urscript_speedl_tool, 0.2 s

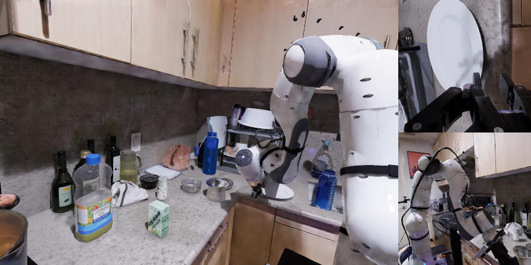R 338 404 887, 48 62 61, -38 78 -50, 30. Camera 470, 1 16 99, 100 -7 0

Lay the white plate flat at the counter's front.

speedl(in_tool([0.014, 0.012, 0.022, 0.11, -0.05, -0.04]), a=5)
rq_move(169)
